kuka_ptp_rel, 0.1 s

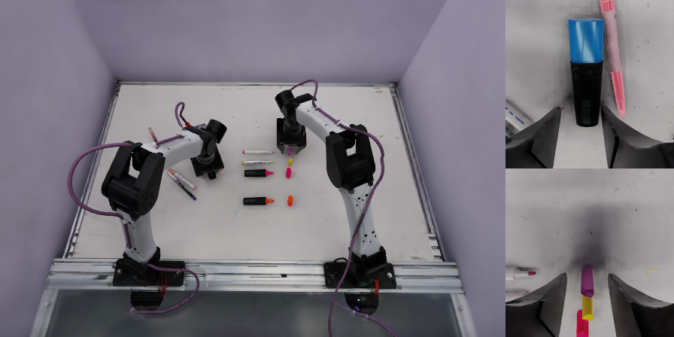R joints 23 134 109 -55 5 23, 425 -122 24, 19 -2 -98, 0 -100 2, 45. L joints -26 110 70 -38 -15 -47, 334 158 21, 29 14 -95, 38 -93 -2, 42. Camera -157 2 954, 48 1 -88, 1 -100 0

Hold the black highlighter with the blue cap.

R: PTP_REL {A1 -0.01, A2 -0.03, A3 -0.06, A4 0.03, A5 -0.01, A6 -0.01}
R: GRIP(45.9)
L: GRIP(41.6)
